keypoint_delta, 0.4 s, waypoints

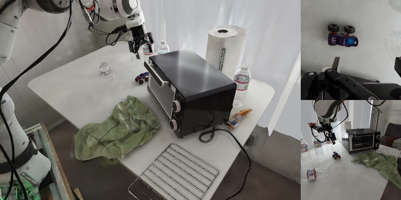R -64 472 978, 17 98 -13, 75 -4 66, 87. Camera 608, -5 62 78, 100 7 0

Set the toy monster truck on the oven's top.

R481553475476497505492506485
